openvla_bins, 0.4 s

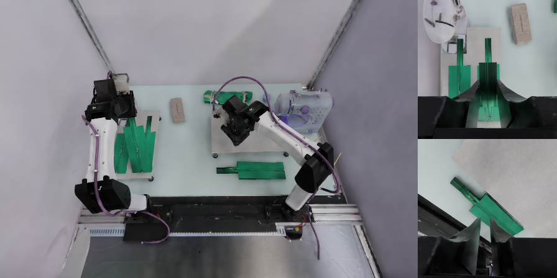R 116 12 888, -20 27 94, 70 -64 33, 16. L -319 -118 860, -1 -30 95, 100 -4 -1, 25. Camera 958, -2 -51 -86

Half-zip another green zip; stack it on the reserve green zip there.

126 141 131 118 120 91 47 127 118 170 143 127 127 37
